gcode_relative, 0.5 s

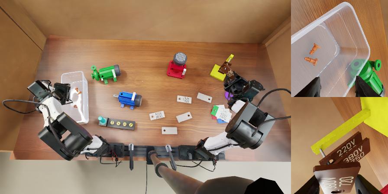R 411 -430 148, 94 -1 -33, -27 53 -80, 40. L 302 469 143, 69 7 -73, 70 -32 63, 37. Camera -37 23 930, 36 2 -93, 4 -100 -1

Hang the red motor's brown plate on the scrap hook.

T1 G91 G1 X8.9 Y-1.9 Z-2.7 A-0.2 B0.1 C-0.8 S29.2
T2 G91 G1 X0.0 Y0.0 Z0.0 A0.0 B0.0 C0.0 S38.2
